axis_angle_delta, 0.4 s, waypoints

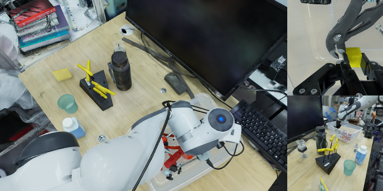R 788 -236 29, 25 -5 -97, 19 98 0, 26. Camera 424 -219 854, 28 35 -89, 78 -62 0

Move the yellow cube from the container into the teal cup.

position: -0.6 0.4 1.9; rotation: -0.21 -0.96 -0.20 0.2; gripper: 0.0
